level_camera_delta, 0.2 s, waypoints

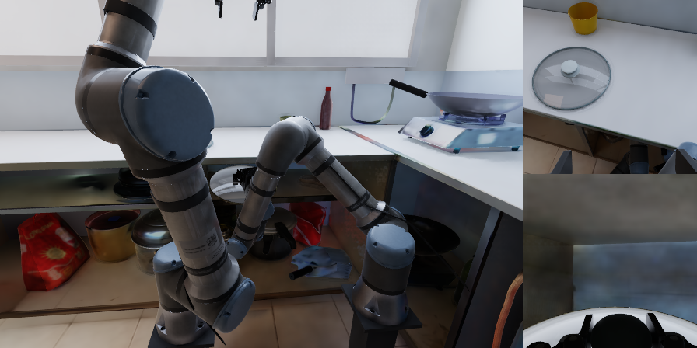R -82 412 1139, -30 -14 94, 95 0 30, 50. L -61 -138 760, -23 77 60, 94 0 35, 88. Camera 935, 0 35 94, 100 0 0

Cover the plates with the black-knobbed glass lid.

R494501521500500500460 L500500500500500500499
